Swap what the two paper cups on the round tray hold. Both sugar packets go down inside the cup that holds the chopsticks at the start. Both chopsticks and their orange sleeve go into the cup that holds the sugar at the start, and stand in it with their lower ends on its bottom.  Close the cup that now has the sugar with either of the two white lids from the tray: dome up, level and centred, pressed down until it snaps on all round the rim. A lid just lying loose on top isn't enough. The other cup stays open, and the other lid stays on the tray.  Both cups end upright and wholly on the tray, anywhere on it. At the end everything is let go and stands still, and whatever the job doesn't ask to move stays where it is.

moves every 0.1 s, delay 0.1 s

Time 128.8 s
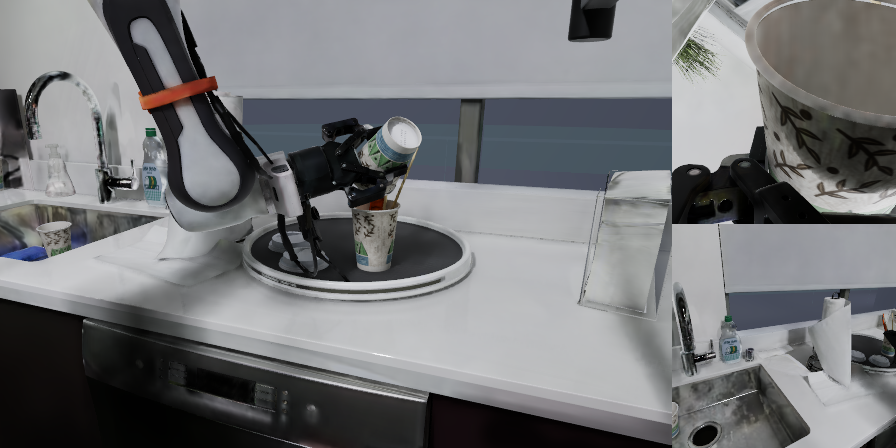C516 R526522426595476521469427561069e420440356

R503501502
R503499501
R502499501
hold
hold
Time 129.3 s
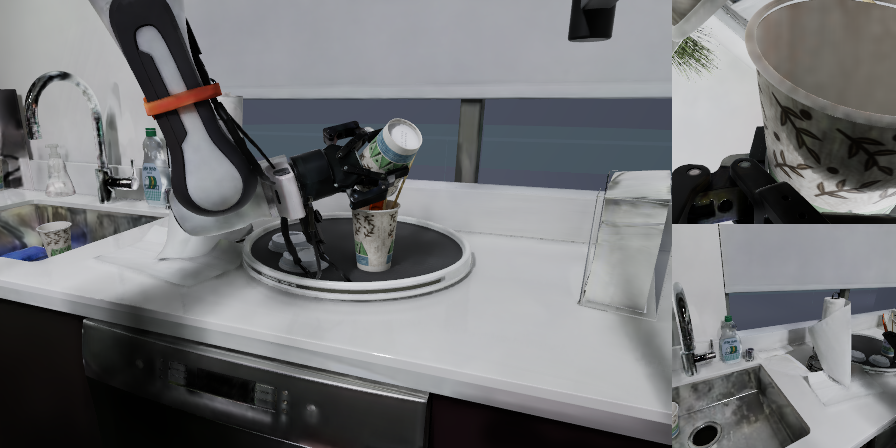C516 R527522427595475520468429562069e421441358

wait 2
R501501495505500503490
R504502491510500505490
R507504484516500509490
R510505478521501512490
R513506472524501515490
R513503471526501516490
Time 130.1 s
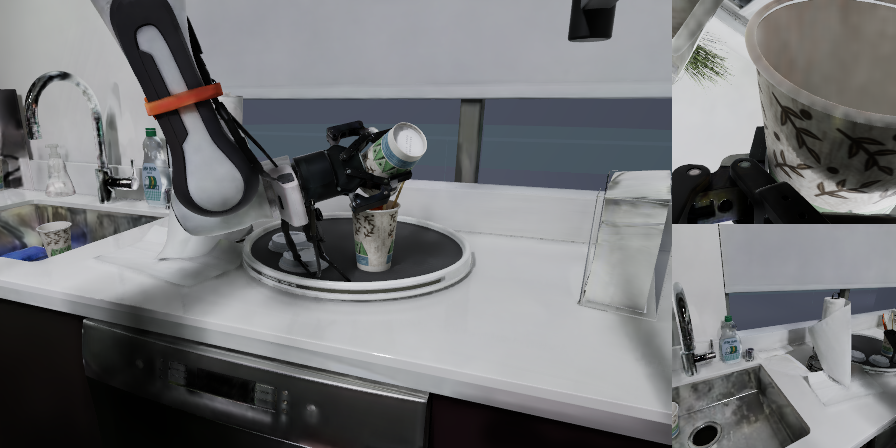C516 R529524424596478518472418549069e421440357

R512501471526501516490
R510500471527501516490
R504499475527502517490
R498499479527502517490
R486497487526503518490
